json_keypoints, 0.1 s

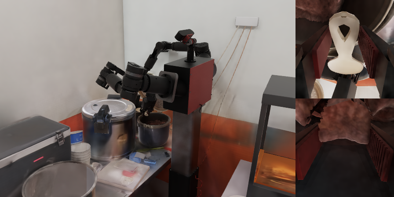R 573 -219 109, 10 19 -98, -97 25 -4, 48. L 344 -117 233, 47 -38 -80, 54 84 -9, 33. Camera -763 1386 1045, 55 -76 -34, -81 -59 0
{"right": {"points": [561.6, -242.2, 226.3, 606.2, -227.3, 110.6, 540.2, -210.2, 107.6]}, "left": {"points": [288.1, -70.9, 328.4, 358.6, -94.9, 230.7, 330.0, -139.0, 235.2]}}

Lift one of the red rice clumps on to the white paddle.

{"right": {"points": [561.1, -241.8, 232.5, 604.6, -227.7, 116.7, 540.2, -211.0, 113.7]}, "left": {"points": [288.3, -70.9, 328.6, 349.8, -108.6, 232.2, 339.0, -125.4, 234.0]}}
